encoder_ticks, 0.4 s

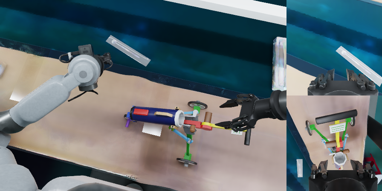R joints 103 30 -142 109 -113 21 66, 346 -214 335, -8 55 -83, -98 13 17, 63. L joints 32 -45 10 -110 -107 25 -79, 537 239 141, 60 12 -79, 35 -93 12, 33. Camera 136 -28 1060, 28 7 -96, 24 -97 0
3224,2387,432,3284,767,2284,2797,63,2416,1531,2157,792,836,2337,1149,33

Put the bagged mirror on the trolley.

3314,2347,364,3138,593,2007,2923,62,2113,1361,2461,1139,718,2025,1052,33
